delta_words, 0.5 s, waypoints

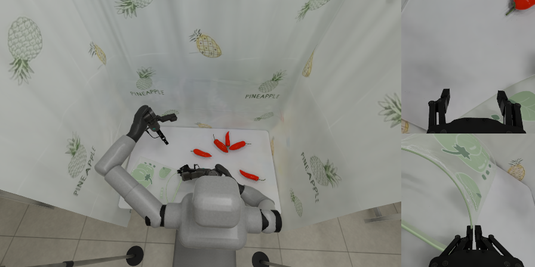R -129 1152 407, -86 45 22, -7 -55 83, 4. L -225 1073 595, 19 98 0, 55 -10 -83, 72. Camera 1236, 1 86 51, 100 -1 0

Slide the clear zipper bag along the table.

R right 41 up 4 away 41 tipaway 0 close 4 L right 0 open 1
